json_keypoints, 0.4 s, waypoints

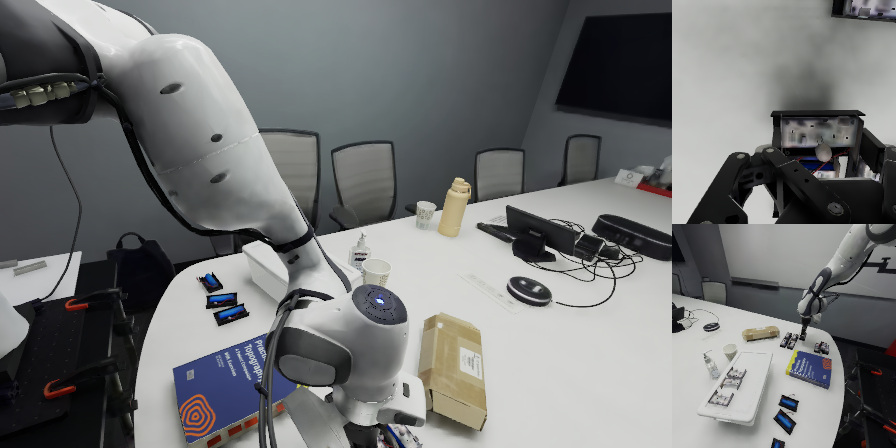R 510 -376 64, -1 0 -100, -10 99 0, 71. Camera 293 -611 664, 47 76 -45, 87 -49 8
{"arm": {"points": [511.0, -375.5, 184.1, 514.5, -420.9, 64.1, 505.5, -330.5, 64.0]}}

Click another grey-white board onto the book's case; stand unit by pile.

{"arm": {"points": [517.1, -378.1, 156.8, 518.9, -403.1, 36.8, 515.5, -353.0, 36.8]}}
